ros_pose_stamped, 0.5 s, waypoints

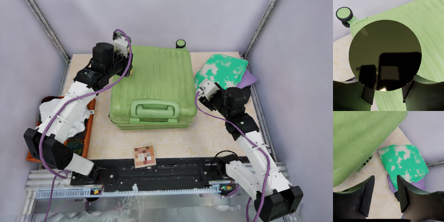R 300 -236 246, 86 34 -39, 51 -68 52, 47. L 421 131 309, 83 -33 -46, -41 -91 -9, 42. Camera -150 -17 956, 46 -3 -89, -3 -100 1
right_pose: {position: {x: 0.2996, y: -0.2356, z: 0.2460}, orientation: {x: 0.736, y: 0.393, z: 0.548, w: 0.063}}
right_gripper: {position: 0.0465}
left_pose: {position: {x: 0.4212, y: 0.1309, z: 0.3087}, orientation: {x: 0.829, y: -0.203, z: 0.516, w: 0.071}}
left_gripper: {position: 0.0422}

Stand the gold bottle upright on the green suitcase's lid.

right_pose: {position: {x: 0.2997, y: -0.2355, z: 0.2462}, orientation: {x: 0.735, y: 0.393, z: 0.549, w: 0.063}}
right_gripper: {position: 0.0457}
left_pose: {position: {x: 0.4189, y: 0.1324, z: 0.3045}, orientation: {x: 0.837, y: -0.204, z: 0.504, w: 0.066}}
left_gripper: {position: 0.0676}
